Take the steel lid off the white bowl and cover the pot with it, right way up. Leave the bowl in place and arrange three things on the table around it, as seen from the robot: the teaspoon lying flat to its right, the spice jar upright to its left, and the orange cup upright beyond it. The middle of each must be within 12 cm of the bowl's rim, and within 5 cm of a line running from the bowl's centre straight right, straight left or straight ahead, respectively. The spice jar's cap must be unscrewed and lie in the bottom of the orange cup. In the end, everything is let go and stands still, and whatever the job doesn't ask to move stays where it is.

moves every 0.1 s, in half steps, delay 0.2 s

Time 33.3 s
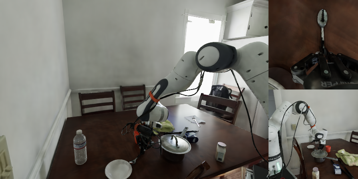C513 R517643432483596479422500562026e582497383

hold
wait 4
R503498497
hold
R502478499
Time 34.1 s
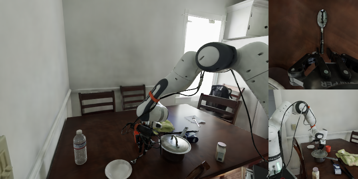C513 R517643432484596479421500562030e582497383

R502456499
R506426500502498499500
R513402499504498499500
R528394495506494498540
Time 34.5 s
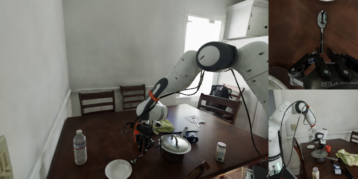C513 R516638433484596479421500561030e583493381

R543394490505492496540
R560404483507490495537
R572414481507490495527
R584426478507488495517
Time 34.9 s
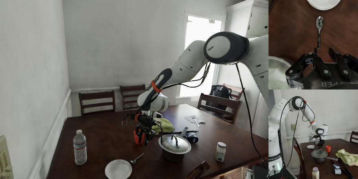C513 R519623434485597481419499558058e588486375

R591432480507488497507
R597442479507486497500
R604446481506484498500
R608454479506484498500
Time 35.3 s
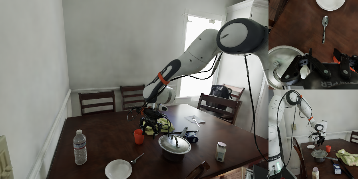C513 R528614433488598483417499555070e594479369

R609458481506484498500
R609464481508484499500
R609468481508482499500
R610472479508482499500
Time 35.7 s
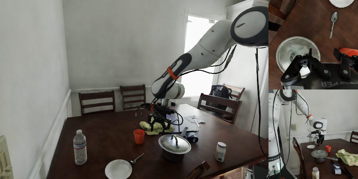C513 R542608433490598484414500551070e601473363

R609474481508482499500
R609478481508484499500
R609482483508484499500
R609484483508484499500
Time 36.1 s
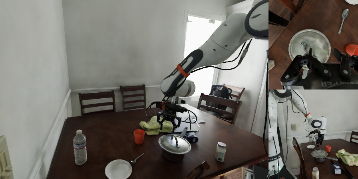C513 R556605431492599486411499545070e608469357

R607488484510482498500
R606490485510482498500
R606492485511482500500
R604494487511482500500
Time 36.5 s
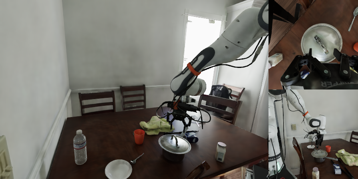C513 R573603430495599487408500539070e615466351

R604496492513482499500
R604498492513484499500
R602502492513484501500
R600504493513482501500
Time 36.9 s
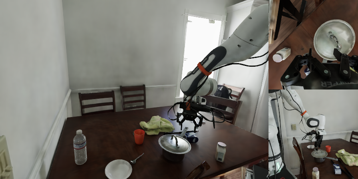C513 R586602429497599488406501534070e619465346

R600504493513482501500
R600506493514482499500
R600506493514482499500
R598508494514482499500
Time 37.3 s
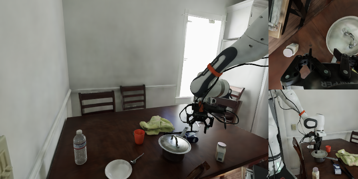C513 R603603428498600491404501528070e624464342

R598510494513482499500
R597512495513482499500
R592514494513484499500
R568510497513486499500
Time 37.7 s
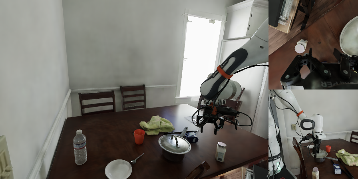C513 R618605427499600494402501522070e627464340

R557510497511488500500
R549510498511488500500
R545510500511488500500
R543508500511490500500
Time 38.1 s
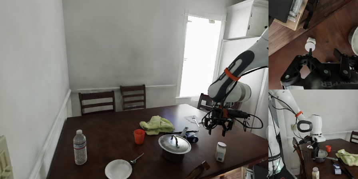C513 R625606426500600495402501519070e628464339

R535508501508492499500
R529508502508492499500
R525510503508492499500
R523512504508492499500
